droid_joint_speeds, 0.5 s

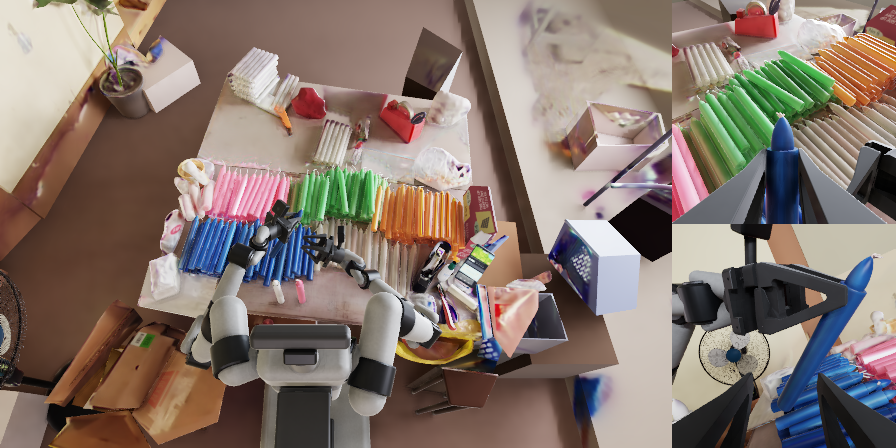R joints -8 36 -43 -91 62 -19 -60, 415 28 191, 19 91 36, 91 -3 -40, 47. L joints 9 31 -7 -141 19 47 -24, 486 61 237, 66 -65 -38, -70 -72 3, 22. Camera -158 -49 1376, 48 -2 -88, 0 -100 2

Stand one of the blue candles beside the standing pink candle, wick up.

[-0.01, -0.15, 0.05, 0.14, 0.08, 0.08, -0.12, 0.46, -0.04, 0.12, -0.04, 0.03, 0.05, -0.29, -0.09, 0.87]
